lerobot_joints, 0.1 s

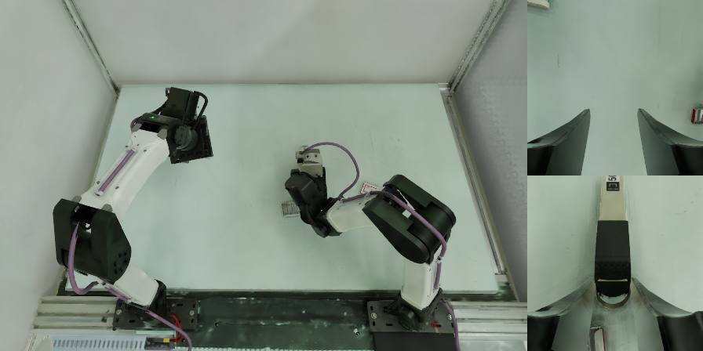R joints 46 108 44 26 40 21, 357 -76 33, 89 0 -46, 4 -99 9, 38. L joints -16 90 79 -48 -9 -24, 357 217 180, 53 0 -85, 15 -98 10, 50. Camera -180 13 973, 51 3 -86, 2 -100 -3
{"right_j1.pos": 45.8, "right_j2.pos": 108.5, "right_j3.pos": 44.4, "right_j4.pos": 26.0, "right_j5.pos": 39.7, "right_j6.pos": 21.1, "right_grip.pos": 45, "left_j1.pos": -16.3, "left_j2.pos": 90.5, "left_j3.pos": 78.5, "left_j4.pos": -47.8, "left_j5.pos": -8.6, "left_j6.pos": -23.6, "left_grip.pos": 58}

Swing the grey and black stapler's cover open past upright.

{"right_j1.pos": 53.8, "right_j2.pos": 105.2, "right_j3.pos": 44.3, "right_j4.pos": 35.3, "right_j5.pos": 34.3, "right_j6.pos": 14.6, "right_grip.pos": 0, "left_j1.pos": -18.8, "left_j2.pos": 95.6, "left_j3.pos": 85.5, "left_j4.pos": -58.9, "left_j5.pos": -10.8, "left_j6.pos": -36.1, "left_grip.pos": 58}
